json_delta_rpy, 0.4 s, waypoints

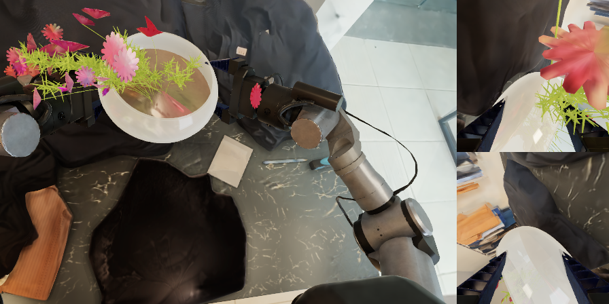R 619 -22 163, 64 59 -48, -58 -3 -81, 88. L 608 210 168, 70 -53 -48, 58 4 81, 87. Camera 161 196 851, 35 -31 -88, -12 -95 29

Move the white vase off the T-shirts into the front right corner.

{"right": {"position": {"x": -4.0, "y": 6.6, "z": 8.9}, "rotation": {"roll": 1.4, "pitch": -0.4, "yaw": 0.6}, "grip": 0.82}, "left": {"position": {"x": -2.8, "y": -12.7, "z": 3.9}, "rotation": {"roll": -0.8, "pitch": -0.4, "yaw": -0.8}, "grip": 0.82}}
